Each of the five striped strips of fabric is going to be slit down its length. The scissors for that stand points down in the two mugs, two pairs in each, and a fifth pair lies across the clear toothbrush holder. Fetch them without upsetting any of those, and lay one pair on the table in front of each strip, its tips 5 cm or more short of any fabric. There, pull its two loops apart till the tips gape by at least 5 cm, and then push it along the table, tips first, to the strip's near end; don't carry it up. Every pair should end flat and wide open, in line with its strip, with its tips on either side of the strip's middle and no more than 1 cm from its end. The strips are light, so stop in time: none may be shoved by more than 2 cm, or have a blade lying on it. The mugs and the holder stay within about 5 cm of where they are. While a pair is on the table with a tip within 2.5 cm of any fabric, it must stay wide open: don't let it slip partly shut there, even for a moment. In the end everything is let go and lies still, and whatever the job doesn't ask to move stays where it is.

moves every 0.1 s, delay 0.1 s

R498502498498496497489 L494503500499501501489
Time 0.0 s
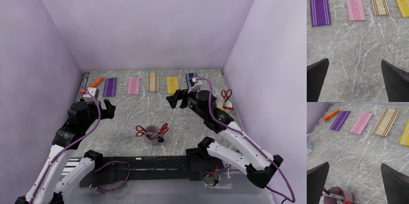C557 R522660367444521580581533548089 L436665355521535591598486484088

R496505495496492493489 L487506500498502501489
R494508492494487488477 L479510499497503502476
R492508489493483485484 L477513497496506503484
R491509486492480483473 L480514494496510504473
R491512483491478482483 L483515494496513504483
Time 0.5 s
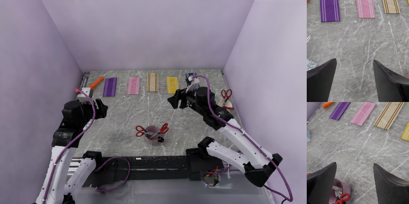C557 R520662366439531573579529554061 L426668356515539591598486489060

R491514481491477481473 L484516494496515504473
R491514481490476481483 L485517495495516504483
R492515480490476481480 L486518496495516503481
R493514480491476481491 L487517496495517503491
R494514479491476481494 L486513495497516503494
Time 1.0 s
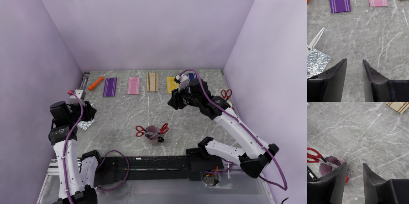C557 R516667361433553551569520569026 L414675354518546587598490486026

R494513478491476482500 L485510496498516504500
R493512477491476482500 L484507496499515504500
R493513475490475482500 L483503498500515504500
R494513474490475482500 L482501498501514505500
R495512475490476482500 L481502499501513505500
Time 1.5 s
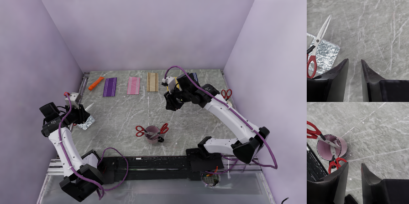C557 R513673357438574527554515583023 L404683353523555580597491478023

R496513475490476482500 L481502499501513505500
R497513475489476482500 L480503499501512504500
R498512475489476482500 L480501499501512504500
R498512475488477482500 L479502499501512504500
R498511474488477482500 L480502500501511504500
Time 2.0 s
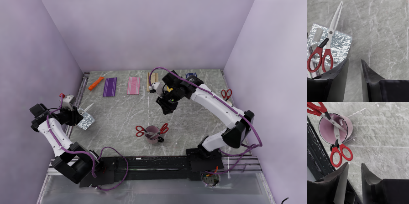C557 R509679351452588504534515593023 L392689352527562574595493471023

R500511473488477482500 L479503500501511503500
R501511473488477482500 L479503500501510503500
R503510474488478482500 L477503500501509503500
R505506480491484486500 L486499500501508502500
R507506482491486487500 L489500500501507502500
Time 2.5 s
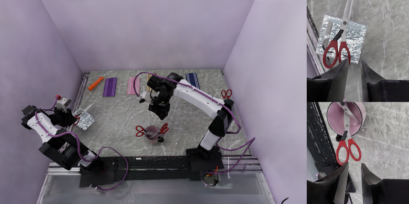C557 R505685345472594483513521597023 L382695352530566569593496463023

R509506484492488487500 L491501500501506502500
R507506486492489488500 L490503499501504501500
R507506487493490489500 L491503499
R509505489494492490500 L493501499
R509503491495494492500 L494500500501502501500
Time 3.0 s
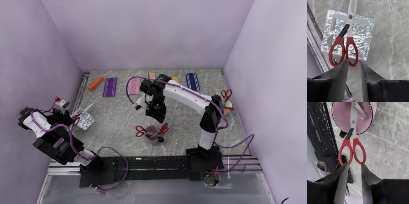C557 R504689342485595474504527596023 L378698352532567567591497459023

R509503492495495492500 L494501501
R508504492495495492500 L494503501
R508505492494495492500 L494504501
R508503492495495493500 L494504500
R508500492495496494500 L496502500
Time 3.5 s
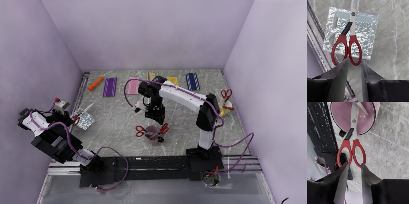C557 R505692342491595470502530595023 L376700352533567567590499457023

R508497492496497495500 L497502500
R508496492496497495500 L497502500
R508495492497497496500 L497502500
R508495492497497496500 L497502500
R507496493497498496500 L497502500
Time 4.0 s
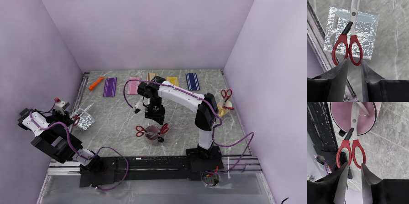C557 R505693341494595469501531595023 L376700352533567567590499457023

R506497495498499497500 L498502500
R504498497 L498502500
R503499498 L498501500
L497501500
L497500501
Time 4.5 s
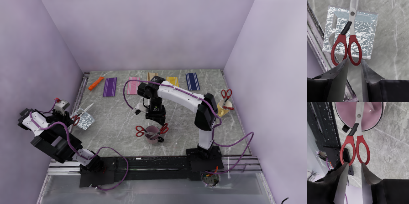C557 R507692340497594467500533594023 L376700352533567566590499456023

L496500501
L496499501
R500509497499499497500 L494505507501501501500
R501516494498498495500 L492510512
R501519493498498494500 L491510514502502502500
R503523494498499494500 L491514516502502503500
R503522497499500496500 L490516517502502503500
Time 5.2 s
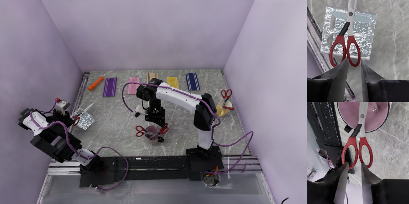C557 R507694338501594465499535594023 L377701352535567565589497455023

R502520499 L488516516503501504500
R500500500500500500500 L500500500500500500500
R500500500500500500500 L500500500
R499498501 L499496499
L499496499
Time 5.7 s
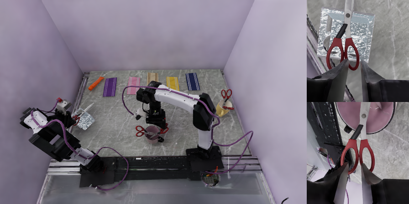C557 R508697337505593464500536593023 L378703353537567564588495453023

L499496499
L499496499
L498496501500500503500
L497497503499499506500
L495498504499498508500
L492499506499497511500
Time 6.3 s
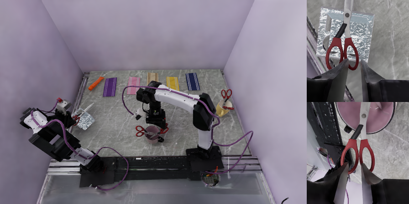C557 R508697337505593464500536593023 L378703352537567564589495454023

L491498508499497512500
L491497510500497514500
L492496510500497515500
L494494509500498513500
L499492506500499510500
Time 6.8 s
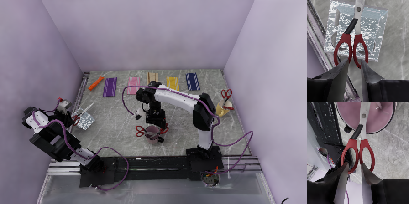C557 R508697337505593464500536593023 L374705354528572564591501458023

L505492503500500507500
L509492501500500505500
L510491501500501504500
L511491501499501504500
L511492500499501503500
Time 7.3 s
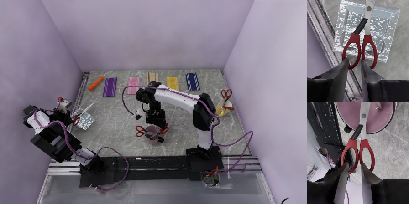C557 R508697337505593464500536593023 L372705355523573565591507459023

L509496498
L505500497
L502502497
L502502498
L502502499
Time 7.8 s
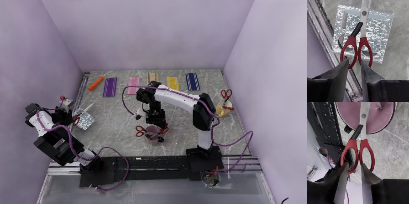C557 R508697337505593464500536593023 L374703355521574564591510459023

L502502499
L502501499
L502501499
L502501499
hold
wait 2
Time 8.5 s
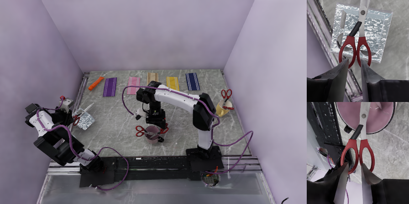C557 R508697337505593464500536593023 L374703355522574564591509459023

hold
R498503501 L500504503500501499500
R496505502501501500500 L501508505
R496509501 L502511506
R497511501 L502512507501501499500
R497510500 L499508507
R498509500 L496506509
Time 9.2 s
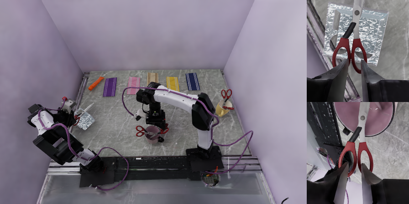C557 R509699336506593463500537593023 L376706355525575562590505458023

R498508500 L497506509503499501500
R498508499502501502500 L498507510
R498507500503501502500 L499509509
R497503500503501503500 L498506507
R496499501503501503500 L497502506
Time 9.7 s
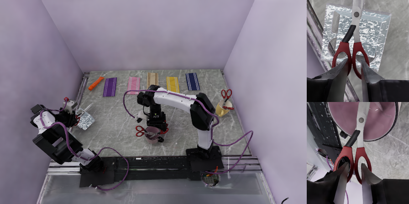C557 R510703336508592462501538592023 L376709356524574563590506458023

R495497502503501504500 L497502505
R496496502503501503500 L497501504
R496496502503501503500 L497501504
R496496501503501503500 L497501504
R496496501503501503500 L497501504
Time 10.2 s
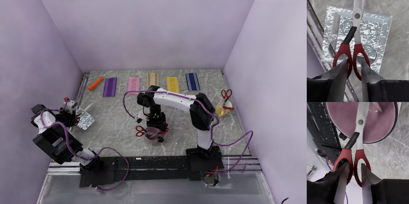C557 R510704336507592462501538593023 L376709357524574563591506458023

R497496501502501503500 L498501503
R499496500 L498501502
L498500501
L499501500
hold
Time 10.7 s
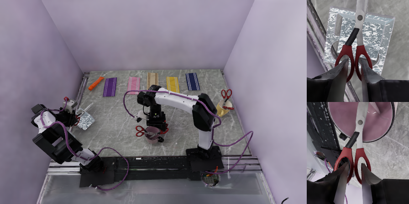C557 R509703336504593465500536593023 L376709358524573564591507459022

hold
R500501500500500499477 L499501500500501501478
R500501500500500499477 L499500500500501501478
R500501500500500499485 L499501499499500501486
R500501500500500499485 L499501499499500501487
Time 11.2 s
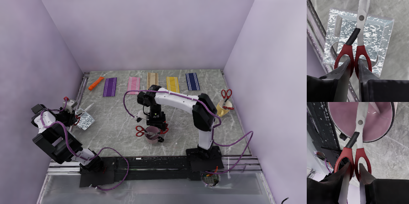C557 R509703336504593465500535593016 L376709358524573564591506459014

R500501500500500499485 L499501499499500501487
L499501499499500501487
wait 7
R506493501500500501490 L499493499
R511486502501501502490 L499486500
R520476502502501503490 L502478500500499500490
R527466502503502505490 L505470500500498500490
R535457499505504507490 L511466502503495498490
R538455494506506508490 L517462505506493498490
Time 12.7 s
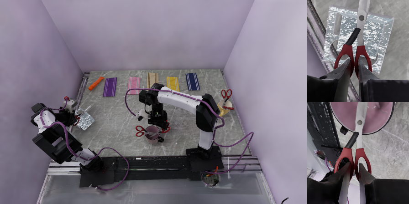C557 R512698337502594467502533594015 L376708357523575562591506459014

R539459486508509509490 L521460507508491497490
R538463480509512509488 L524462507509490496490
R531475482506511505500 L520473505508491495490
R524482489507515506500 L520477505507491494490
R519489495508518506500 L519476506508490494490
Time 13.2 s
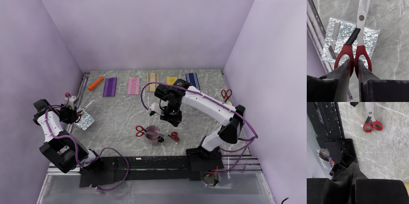C557 R523683332485597479507522597000 L382700358518573566594508466014

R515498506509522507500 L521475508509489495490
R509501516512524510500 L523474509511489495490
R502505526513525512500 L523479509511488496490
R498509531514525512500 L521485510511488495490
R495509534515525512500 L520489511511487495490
